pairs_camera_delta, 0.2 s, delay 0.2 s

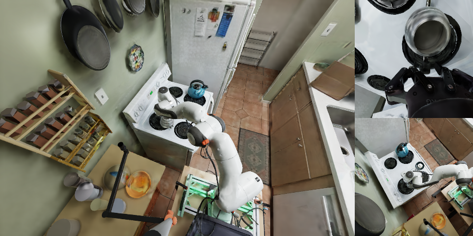R -137 -63 1246, -10 41 91, -87 41 -28, 57. Camera 1093, 0 -57 -82

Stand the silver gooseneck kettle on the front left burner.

position x=+0 y=+0 z=+0 rotation rx=+0.1 ry=-0.2 rz=-0.1 grip=-4
